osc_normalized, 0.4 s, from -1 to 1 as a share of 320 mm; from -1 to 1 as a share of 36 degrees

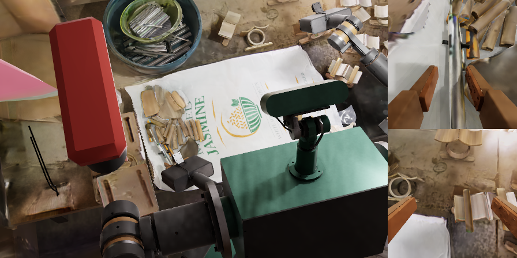R 656 -330 163, 62 8 -78, 12 -99 0, 72. L 292 253 49, 62 40 -68, 30 -92 -26, 26. Camera -146 279 1524, 34 -8 -94, -23 -97 0

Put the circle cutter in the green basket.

[0.000, 0.000, 0.000, 0.000, 0.000, 0.000, -0.99, 0.000, -0.002, -0.049, -0.001, 0.003, 0.002, 0.30]
